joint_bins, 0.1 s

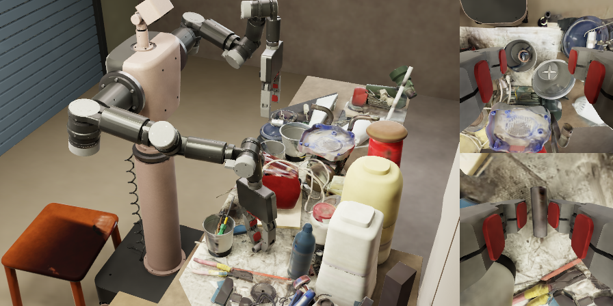R joints -10 91 43 -10 50 81 -53, 520 -233 14, 9 8 -99, 85 -52 4, 36. L joints -165 -108 123 -76 -44 144 119, 390 278 254, -1 6 -100, 6 100 6, 100. Camera 883 -1532 1310, -29 77 -56, 94 35 0

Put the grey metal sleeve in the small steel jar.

131 132 131 139 126 126 131 87 128 128 128 128 128 128 128 241
